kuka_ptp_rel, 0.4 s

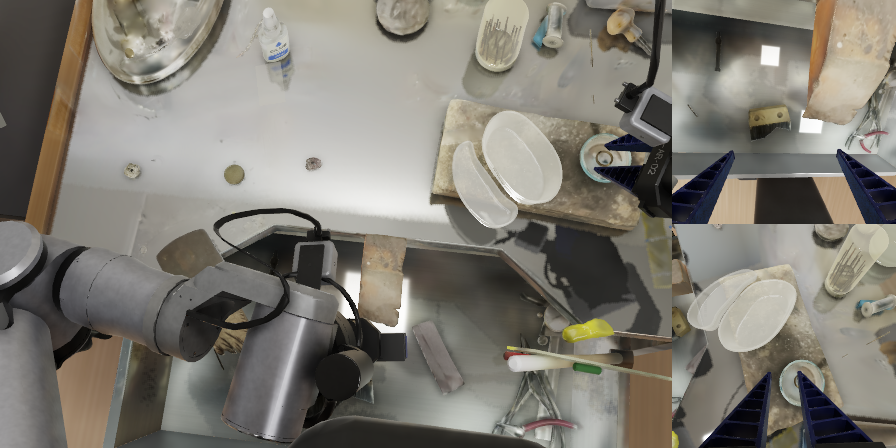R joints -44 -64 15 -92 -92 81 -136, 455 -233 93, 25 55 -80, 94 -34 6, 28. L joints -59 40 -59 -138 57 102 -18, 226 42 -1, 18 -12 -98, 12 -98 14, 103. Camera 154 12 861, 24 6 -97, 12 -99 -3

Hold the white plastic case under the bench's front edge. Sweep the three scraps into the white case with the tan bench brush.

R: PTP_REL {A1 3.09, A2 -1.13, A3 -2.11, A4 -6.00, A5 -0.92, A6 -1.54, A7 -0.29}
R: GRIP(27.1)
L: PTP_REL {A1 -2.15, A2 -3.88, A3 -10.81, A4 2.00, A5 -3.81, A6 -2.09, A7 -10.09}
